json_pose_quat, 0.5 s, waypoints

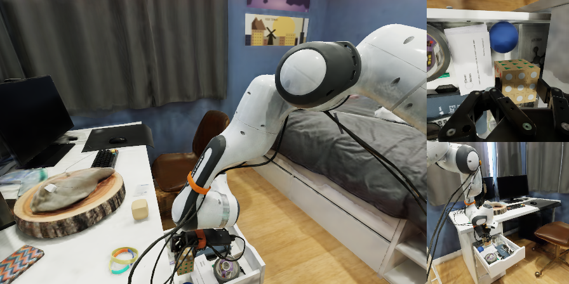R 516 349 -122, 4 34 -94, 9 94 34, 59. Camera 11 466 524, 83 -39 -39, -43 -90 -2
{"arm": {"position": [0.516, 0.349, -0.122], "rotation": [0.010, 0.045, 0.984, 0.174], "gripper": 0.059}}

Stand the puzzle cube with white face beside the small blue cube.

{"arm": {"position": [0.531, 0.354, 0.071], "rotation": [0.006, 0.049, 0.991, 0.123], "gripper": 0.018}}
